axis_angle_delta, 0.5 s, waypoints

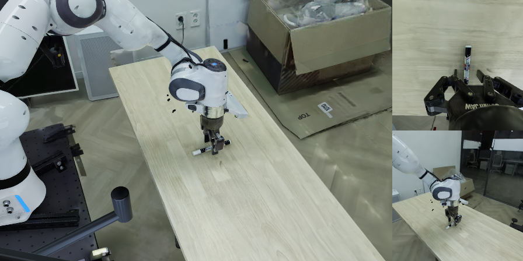R 620 39 15, -1 0 -100, 0 -100 0, 63. Camera 177 -853 1045, 29 66 -69, 92 -40 0

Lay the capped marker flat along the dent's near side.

position: 0.0 0.0 0.2; rotation: 0.36 -0.91 0.20 0.3; gripper: 0.0
